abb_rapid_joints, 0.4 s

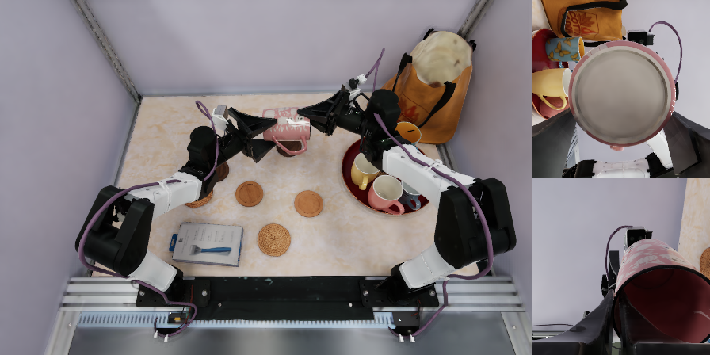R joints 16 92 60 31 -43 89, 388 -51 303, 51 86 0, 0 0 -100, 6. L joints -24 90 45 47 27 -89, 366 30 253, 63 -77 2, -2 1 100, 87. Camera -107 17 855, 49 4 -87, 1 -100 -4
T_ROB_R: MoveAbsJ [15.9,91.7,60.3,31.4,-43.3,88.9], vmax, fine, tool0;
T_ROB_R: g_MoveTo 6.1;
T_ROB_L: MoveAbsJ [-23.9,90.4,45.1,46.9,27.2,-89.4], vmax, fine, tool0;
T_ROB_L: g_MoveTo 87.2;

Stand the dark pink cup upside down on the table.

T_ROB_R: MoveAbsJ [15.9,92.0,60.2,31.8,-43.6,89.0], vmax, fine, tool0;
T_ROB_R: g_MoveTo 0.0;
T_ROB_L: MoveAbsJ [-23.8,91.3,46.4,45.1,26.2,-89.6], vmax, fine, tool0;
T_ROB_L: g_MoveTo 47.1;
